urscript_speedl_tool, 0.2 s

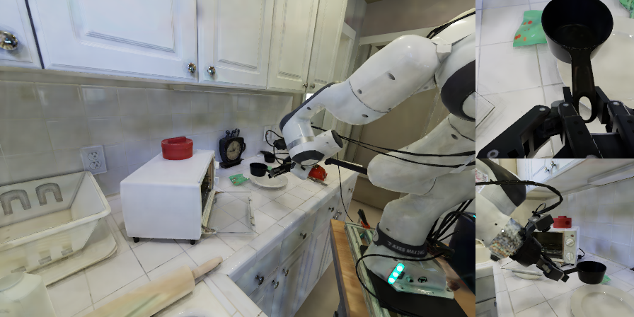R 180 347 819, -44 66 61, 81 1 58, 27. Camera 447, 1 32 95, 100 -5 0

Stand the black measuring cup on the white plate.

speedl(in_tool([0.006, 0.072, 0.024, -0.28, -0.02, 0.25]), a=5)
rq_move(254)
